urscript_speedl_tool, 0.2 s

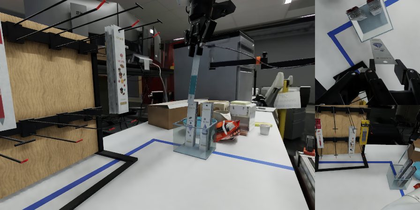R 136 -104 576, -13 99 -4, 47 3 -88, 33. Camera 267, 0 13 99, 100 2 0

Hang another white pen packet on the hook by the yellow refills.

speedl(in_tool([-0.053, 0.091, -0.016, 0.04, 0.07, 0.42]), a=5)
rq_move(253)
